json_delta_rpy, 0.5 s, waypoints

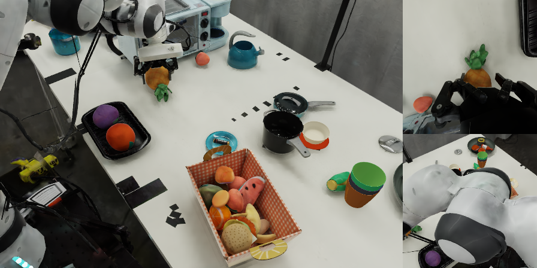R 635 259 46, -3 0 -100, -87 50 3, 87. Camera 56 -538 770, 50 49 -71, 70 -71 0

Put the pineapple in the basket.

{"arm": {"position": {"x": 7.0, "y": 1.9, "z": -10.8}, "rotation": {"roll": -0.4, "pitch": -1.8, "yaw": -0.1}}}
